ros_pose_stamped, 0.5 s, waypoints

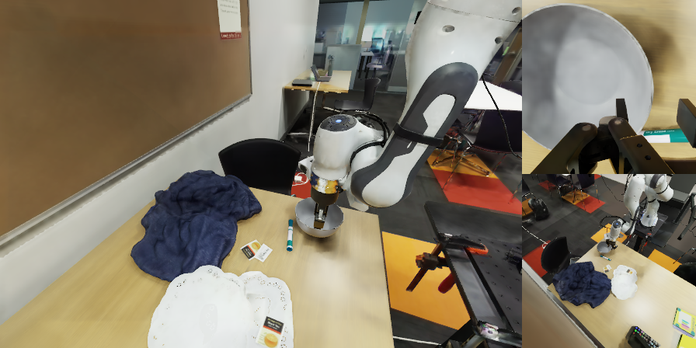R 500 -156 111, 0 -18 -98, -1 98 -18, 46. Camera 513 365 604, 27 -79 -55, -95 -32 -1
pose: {position: {x: 0.4998, y: -0.1558, z: 0.1108}, orientation: {x: 0.005, y: -0.996, z: 0.090, w: 0.000}}
gripper: {position: 0.0461}

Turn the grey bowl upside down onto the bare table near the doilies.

pose: {position: {x: 0.5000, y: -0.1584, z: 0.0496}, orientation: {x: 0.006, y: -0.996, z: 0.089, w: 0.001}}
